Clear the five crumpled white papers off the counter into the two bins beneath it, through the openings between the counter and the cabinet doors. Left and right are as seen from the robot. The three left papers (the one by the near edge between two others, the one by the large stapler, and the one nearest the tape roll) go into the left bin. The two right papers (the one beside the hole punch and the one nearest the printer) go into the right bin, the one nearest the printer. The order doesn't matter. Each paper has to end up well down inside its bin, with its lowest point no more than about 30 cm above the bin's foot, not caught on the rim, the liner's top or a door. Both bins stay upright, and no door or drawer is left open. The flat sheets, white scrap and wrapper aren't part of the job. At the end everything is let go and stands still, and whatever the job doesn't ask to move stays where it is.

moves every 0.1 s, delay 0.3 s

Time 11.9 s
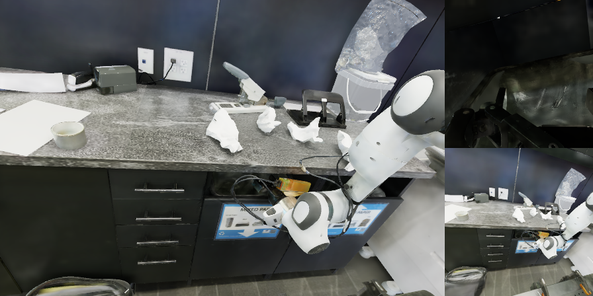C532 R562639434465504594591527532087e604523340

hold
R500497487499496497500
R500494473498493494500
R500488449494485487500
R502480430491479481500e504432486
R501470418488475475500e496410479
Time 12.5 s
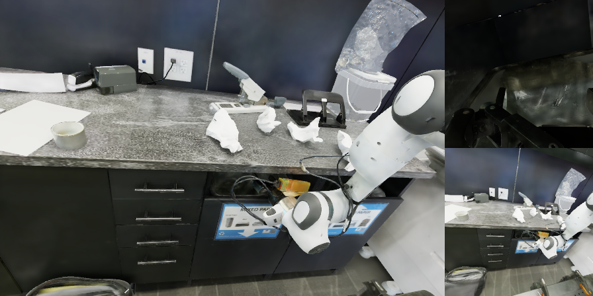C532 R561640432463505593590525535087e605520339

R500460414487473471500
R497452415486475471500
R493447418486478472500
R485435425487483474500
R478425432489488476500
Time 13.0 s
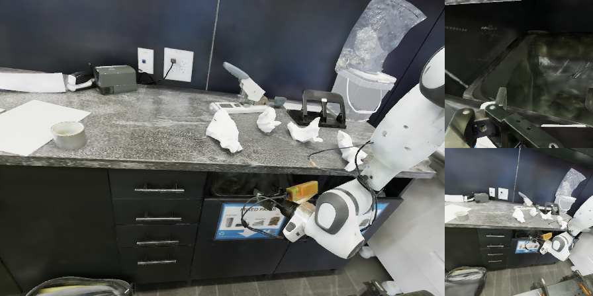C532 R560638408442530576580507559087e604501334

R468413455494496483500
R461405477499504490500
R458413505502510500500
R458426525503514506500
R464446535503515510500
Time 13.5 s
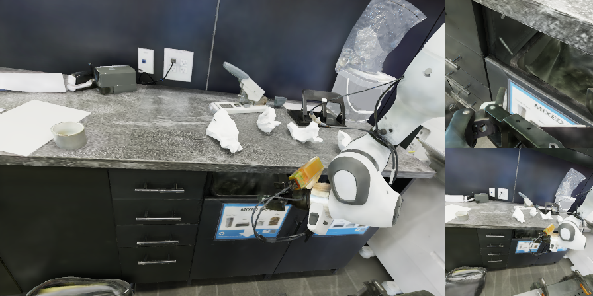C532 R553620390443555561570494571087e595474320

R470462540502515512500
R477476536501512511500
R481484531500510510500
R488492521499508507500
R492497513499506505500
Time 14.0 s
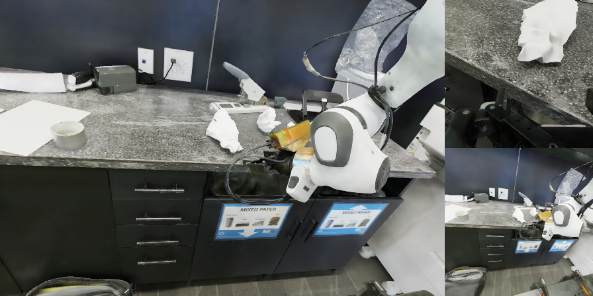C532 R538597400448549570578494562087e587462307

R494499507498505504500
R495498504498504503500
R496497503499504503500
R496496503499504503500
R496497502499503503500
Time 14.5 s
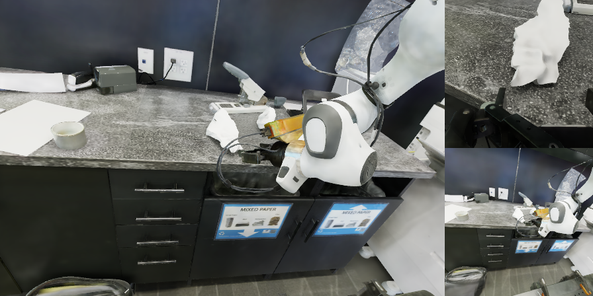C532 R535595405450546573581497558087e586464308

R498498502
R501498501
R503499501
R503499501
hold
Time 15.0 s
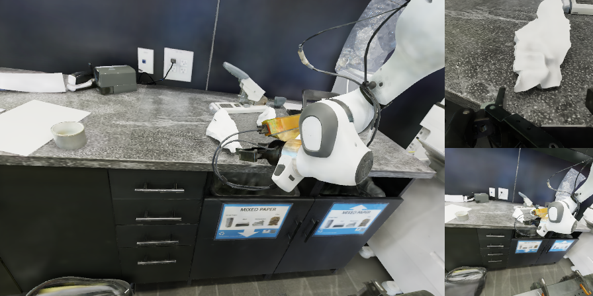C532 R533594406450545574583500556087e585464308

hold
hold
hold
hold
hold
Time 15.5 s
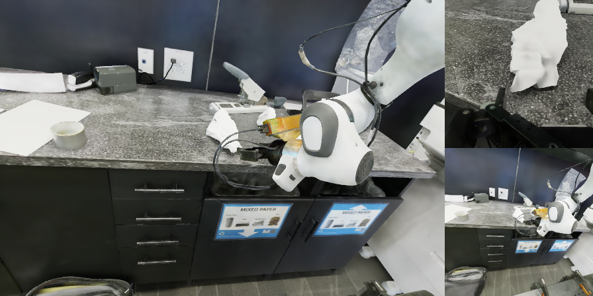C532 R534594407451545574583500555087e585464309

hold
R495503507500499500500
R490507514500498500500
R482515525500497500500
R477524532499496499500
R475530535499496499500
R476533535499497499500
R480531529499497499500
R484528524499498498500
R490522517499498498500
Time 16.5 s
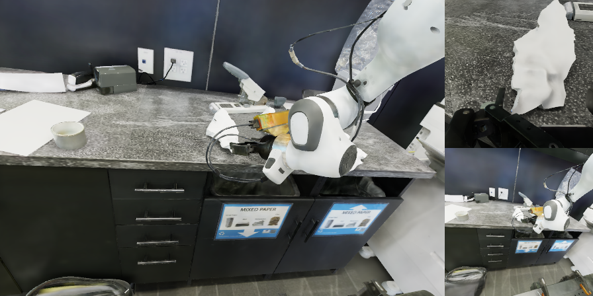C532 R527596416449544574582500557087e583469315

R494517512499498498500
R497513508499498498460
R499511505500498497460e493508505
R499510503500498498460e493506504
R498509501499498498460
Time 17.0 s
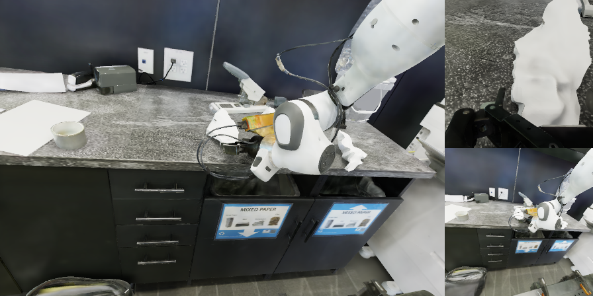C532 R523601422448544574582501557084e580476321

R498508500499498499460
R499509499499499499460
R501503499499499499460
R502497498499499499460
R505486493499499499460
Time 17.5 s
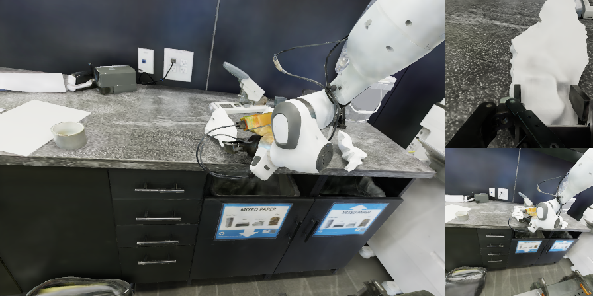C532 R522602423449544574582499558056e579476321

R509476488
R512470484
R514467480
R513474481
R511482484
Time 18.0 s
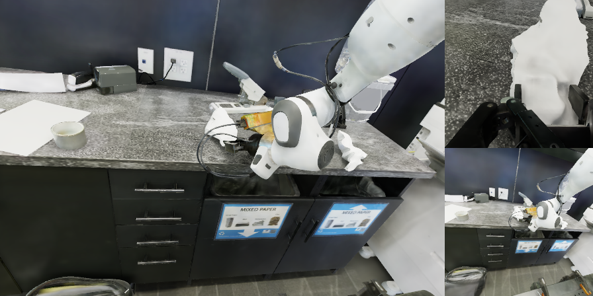C532 R523600423449545573581499558056e579475320

R508489488
R506493491
R505494492
R504494494
R502494496
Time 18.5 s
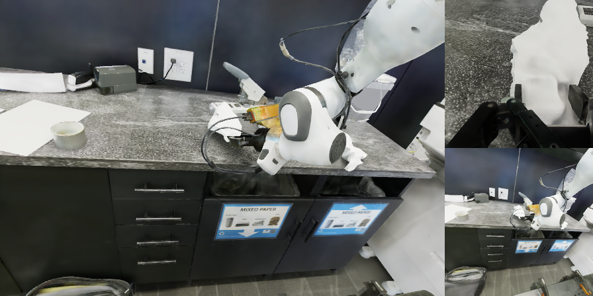C532 R525594419449546573581499558056e580470315

R499495498
R497497499
R497499500
R498500501
R499501502
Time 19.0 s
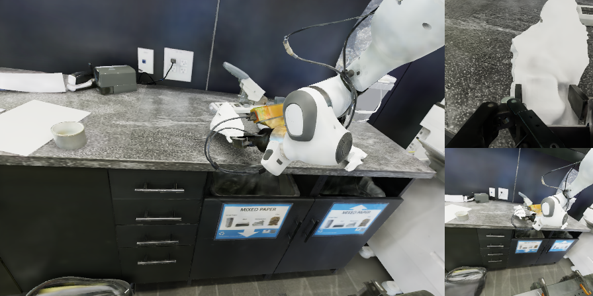C532 R527592418449546573581499558055e581468313

R500501502
R500501502
R500502501
R500502501
R500502501
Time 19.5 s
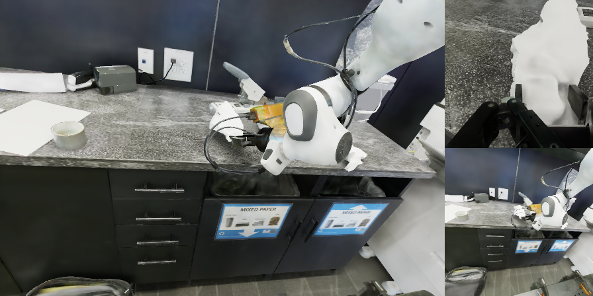C532 R526592418448545573581499558055e581468313

R500502501
R500502501
R500502501
R500502501
R500502501
R500502501500500500460
R500501501500500500460
R500501501500500500460
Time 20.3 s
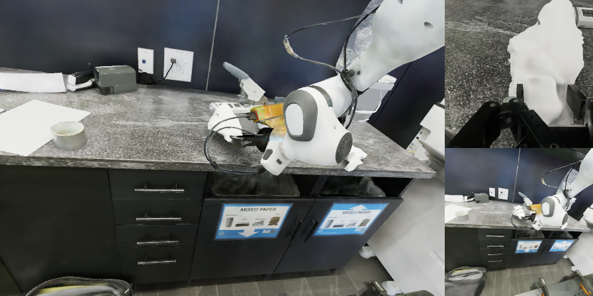C532 R526592418448545573581499558043e581468313

R500501501500500500461
R500500501500500500461
R499506500500500500462
R499511499
R498515498
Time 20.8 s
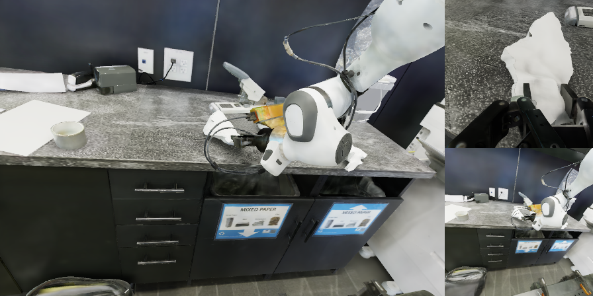C532 R526592418448545573581499558038e581468314

R499518497
R499517496499500499540
R500516496499500498540
R500513497499500498540
R500507499500500498540
R503501497501500498533
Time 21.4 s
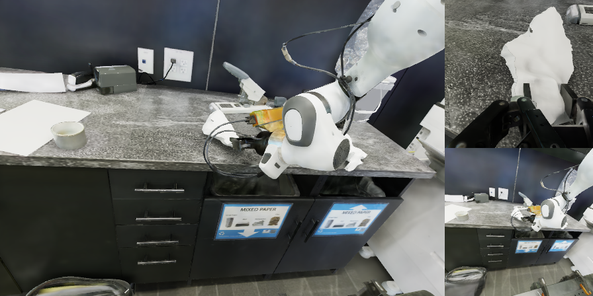C532 R526595417447544573581501559042e581470315

R506497494501499498524
R514493484501498498515
R521490475501497498506
R527485467502497499500
R529481462502497500500
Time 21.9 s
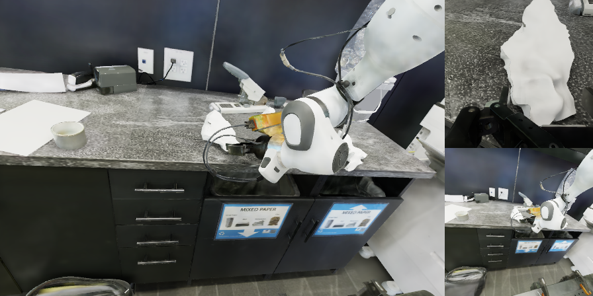C532 R526599415447546571581501559088e582470315

R525479465501497500500
R520480469
R512482479
R506484486
R503487491
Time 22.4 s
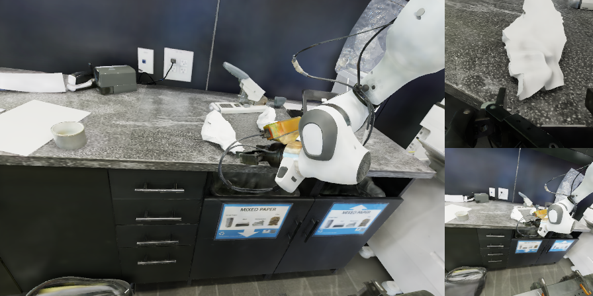C532 R535597406445546569578500562087e585466312

R502489493
R502491494
R502491495
R502491496
R502493497
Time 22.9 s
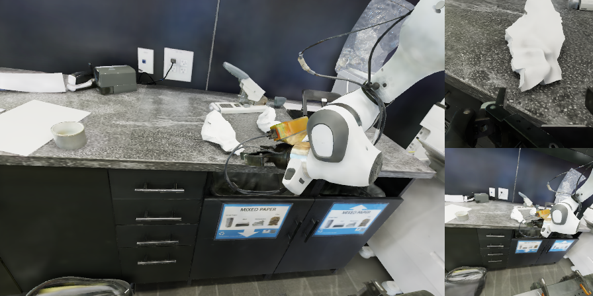C532 R536596404444546569578500563087e586464309

R501495498
hold
hold
R499503501
R499503501
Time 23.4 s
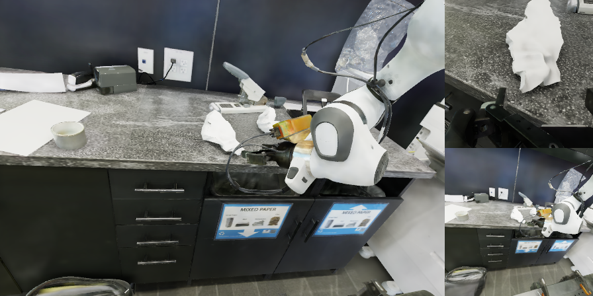C532 R537593402444545570578499563087e586462306

R499503501
R498503501
R498503501
R499503501
R500503501
R500503502
R500502502
R499502502
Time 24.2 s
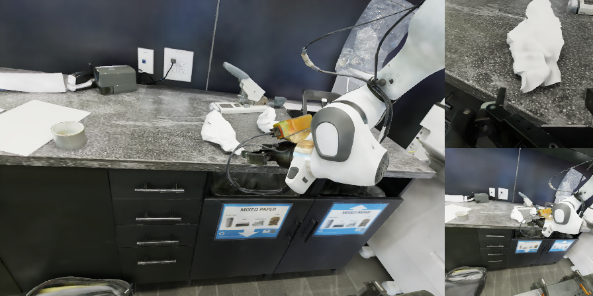C532 R537593402444545570578499563087e586462306

R499501502
R499501502
R500500502
hold
hold
hold
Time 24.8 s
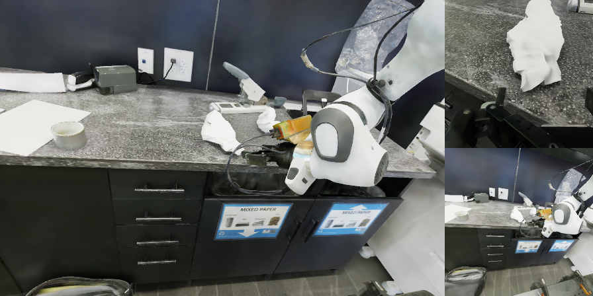C532 R537594402444545569578500563087e586462306

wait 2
R495504508500498500500
R490509516500496500500
R482515527500496500500
R476522535500496500500
R473526536499497500500
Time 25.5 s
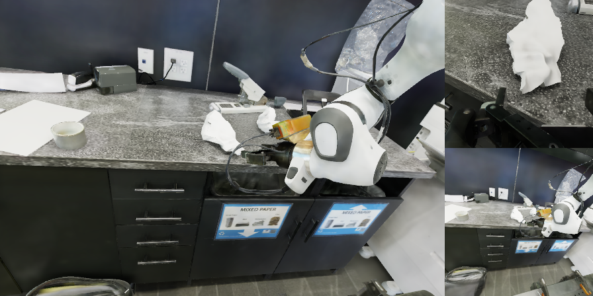C532 R536593404443545569577499564087e586464308

R472528534
R477526528
R482521523
R489515516
R494510511
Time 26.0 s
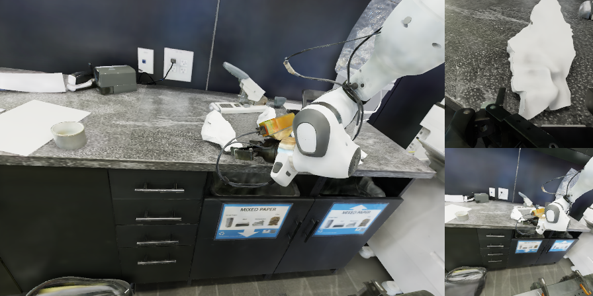C532 R527600415439543567574500567087e584471317

R497506507498501498460
R499504505498501498460
R500503503498501498460
R500502501498501499460
R500503500498501499460
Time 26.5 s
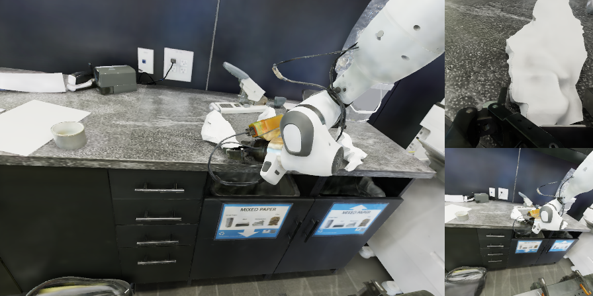C532 R524603419439543566574500568079e582476321

R500503499498501499460
R501496498499501499460
R502490498
R506480493
R510469488
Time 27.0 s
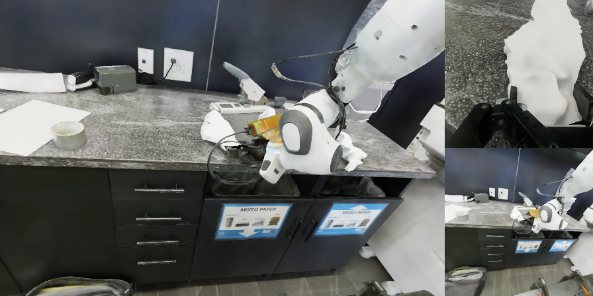C532 R523603420440544566574500567064e582476321

R513465484
R515463479
R513471480
R511479483
R508486487
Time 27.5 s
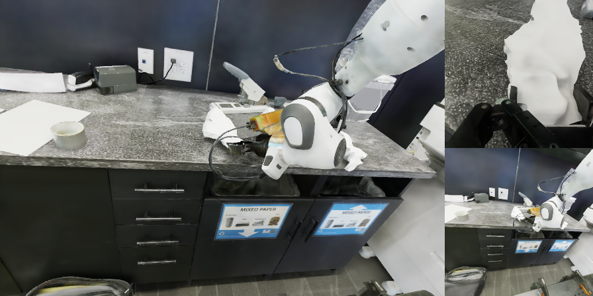C532 R525599420441545567574500567064e582474319

R505491489
R503492492
R501494495
R499495498
R498497500
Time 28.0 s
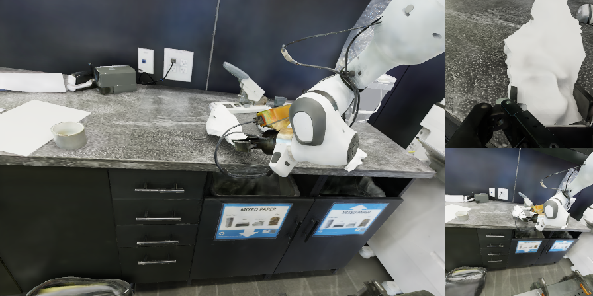C532 R528594416441546566575499567064e583469314

R498499502
R499500502
R499501502
R500502502
R500502502
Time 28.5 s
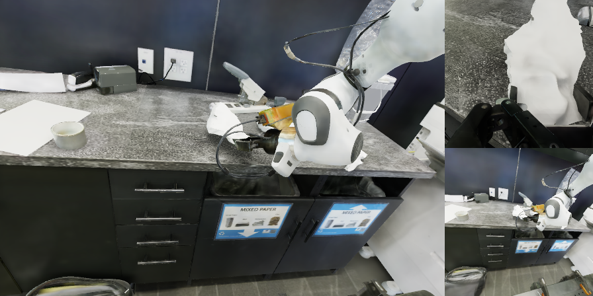C532 R528592414440545566574499567064e584467313

R500502501
R500502501
R500502501
R500502501
R500502501
R500502501
R500502501
R500502501
R500502502
R500501502
R500500502
R500500502
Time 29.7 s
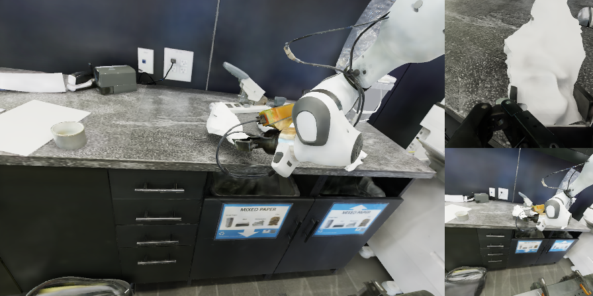C532 R528592414440545566574500567064e584467313

R500500502
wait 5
R505500485503494497490
R510501471507488494490
R518501448511481493490
R526499430514477492490
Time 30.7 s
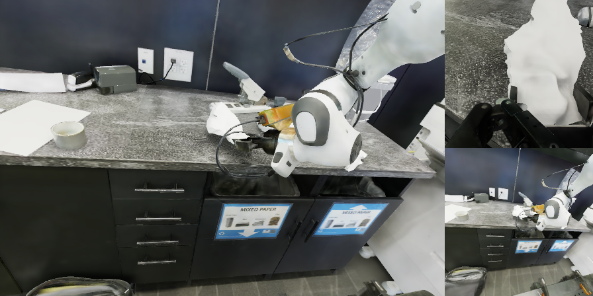C532 R528593415440545566574499567064e584468313

R532498419513477493490
R534496414512478495490
R535502416508482496490
R536509419505485496490
R537526432500491495490
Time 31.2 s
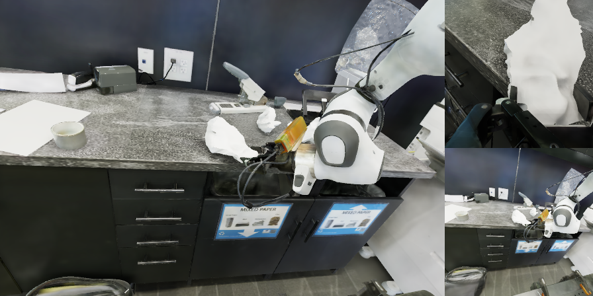C532 R536598395427543553551483584064e589465311

R538539443496496494490
R535551462493501492490
R532562477491504491490
R527569497490507491490
R524574514491510491490
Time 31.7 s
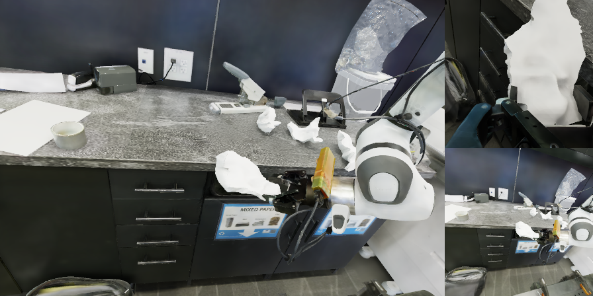C532 R550609371425549545540481589064e594466311

R517566536494515496490
R512559550497518500490
R507545558500520504490
R503534561503520506490
R499524561505520509490
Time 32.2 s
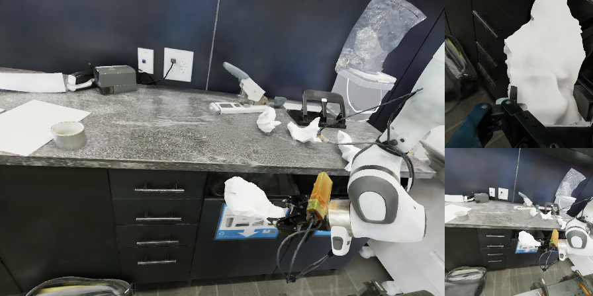C532 R558629374433557547549486586064e596476322

R498518561506519510490
R499515563508520511490
R500513565509521512490
R501513566510521512490
R502513564510521512490
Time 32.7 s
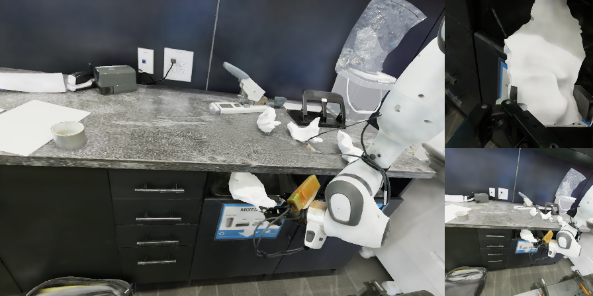C532 R559639395441549565569488572064e596492332

R502512554509518510490
R502510543508515508490
R502508528505510505523
R502505517503507503523e515516503
R503502510501505501523e517509500
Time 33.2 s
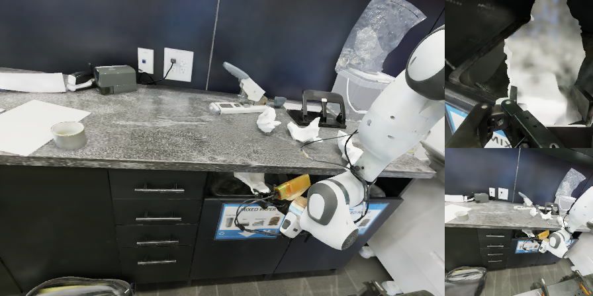C532 R559643418453531583585492551064e598506337

R503499506501504500517
R504499503500503500508
R501500502
hold
R498501500
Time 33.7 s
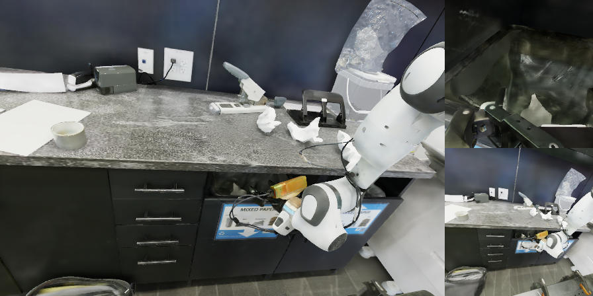C532 R559644422456527586588493547087e601511339

R500502500
R502502500
R502502500
R502501500
hold
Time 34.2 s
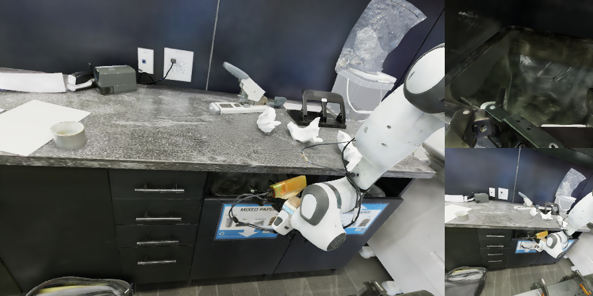C532 R559644423456527586588493547087e602512339

hold
hold
R506495488497497496500
R513490477495494493500
R523478456491490489500
R532465439488487485500
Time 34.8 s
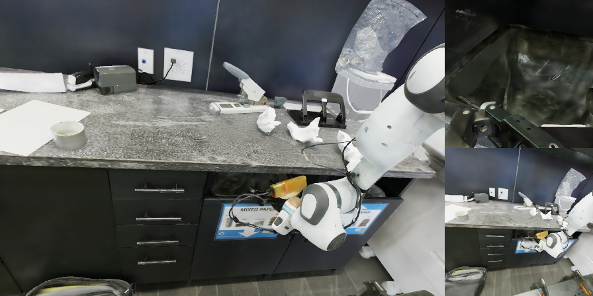C532 R559644423457528586588493546087e602510338

R538450430487487483500
R540438426487488483500
R537423432489490484500
R535413438492491484500
R528403462496494487500
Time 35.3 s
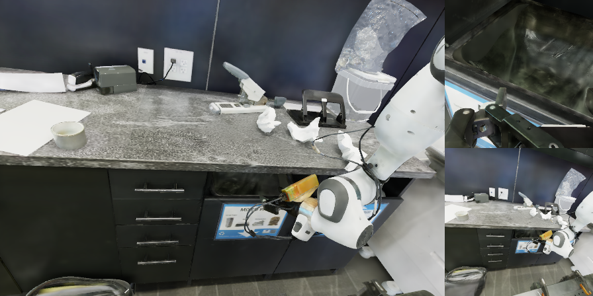C532 R570640407455547576581485557087e603494331

R522397483500496490500
R510404516502498495500
R500415539504499498500
R488434559503500501500
R481451572503500502500
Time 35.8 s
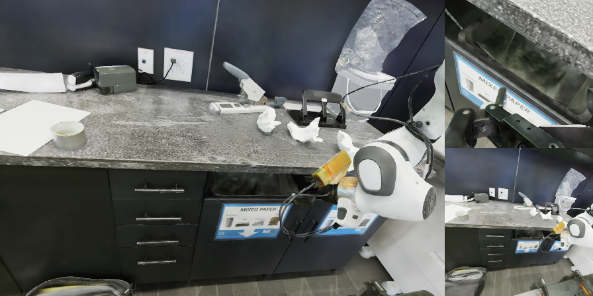C532 R581615397460559570573475563087e601470315

R478465580502500503500
R479475584501501503500
R482485578500501503500
R484492572500502502500
R487498558
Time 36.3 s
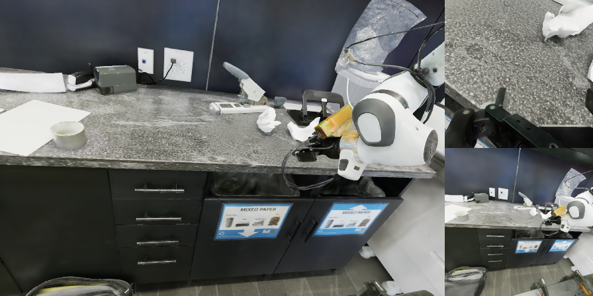C532 R579590420462555574573469561087e597463308

R489500546500501502500
R492502530
R495502518
R496502509
R496501505
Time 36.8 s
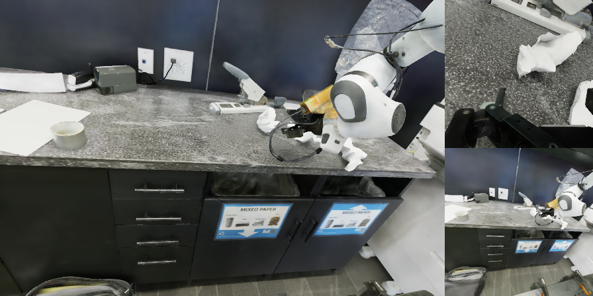C532 R575585442462553576575469558087e595470316

R495500503
R495499502
R496500501
R497500501
hold
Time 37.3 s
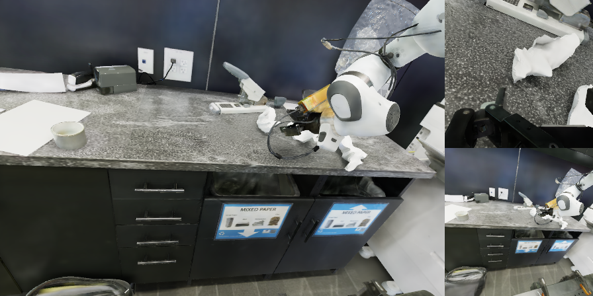C532 R574586445462552576575469558087e595473319

hold
R502501500
hold
hold
hold
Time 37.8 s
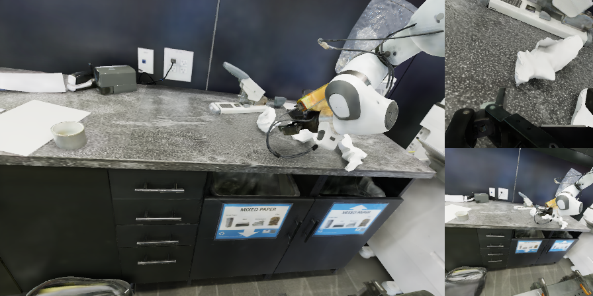C532 R573586445462553576575471559087e594473319

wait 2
R495504508
R491509516
R485517527500501500500
R482524535
R482528538
R484529539
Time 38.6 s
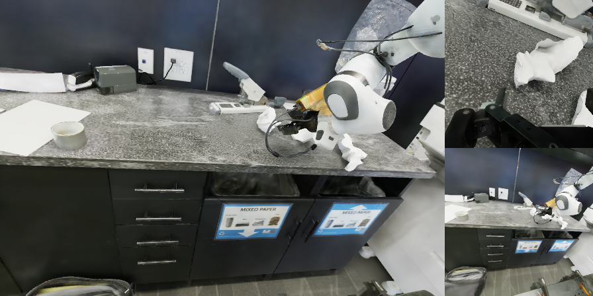C532 R572586447461552576575470559087e594475321

R489525534
R493520529
R498513521
R500508515
R501504510500502500460
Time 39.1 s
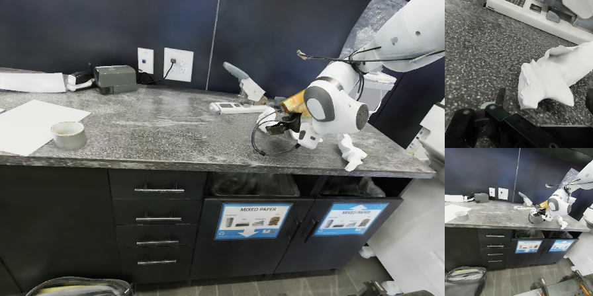C532 R565596459461553576575471559087e591486329

R502502507500502500460
R502501505500501500460
R502501503500501500460
R502501502500501500460
R502501501499501500460
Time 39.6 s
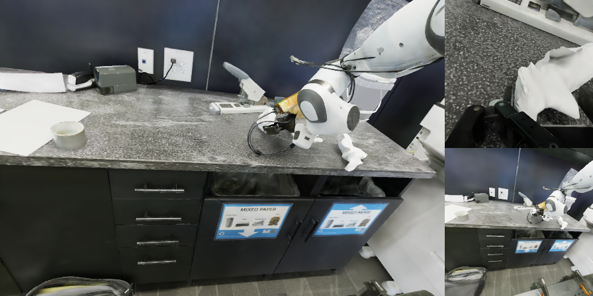C532 R564597462462552576575470559070e590491332

R502502501499501500460
R501502500499501500460
R501496499500501500460
R502490498500500500460
R504479492
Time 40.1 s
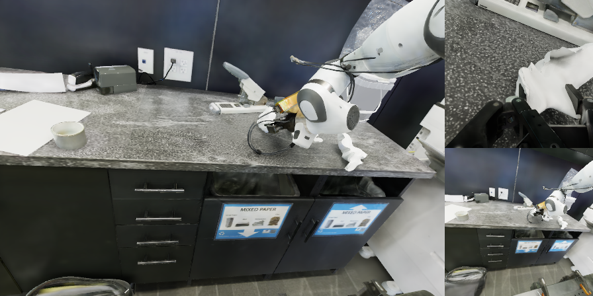C532 R564597463462552576576470558047e590491332

R507469487
R508465481
R510464475
R508473476
R505482479
